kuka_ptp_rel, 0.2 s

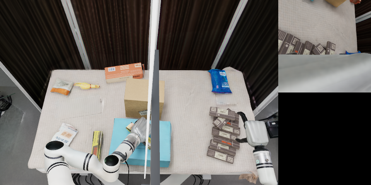R joints 8 -62 5 -91 -86 83 -5, 365 -401 202, 48 51 -71, 83 1 56, 106, tips -24 62 142, -31 155 142, -31 76 88, -43 78 70, -59 76 60. L joints -48 -105 -38 -126 10 76 133, 335 32 139, 3 7 -100, 75 -66 -2, 39, tips -1 88 123, 17 119 148, 19 75 87, 34 77 76, 49 78 63. Camera -33 17 1200, 49 2 -87, 3 -100 -1

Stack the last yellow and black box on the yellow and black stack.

L: PTP_REL {A1 2.94, A2 13.77, A3 0.08, A4 0.39, A5 -7.01, A6 -17.12, A7 1.12}
L: GRIP(16.1)
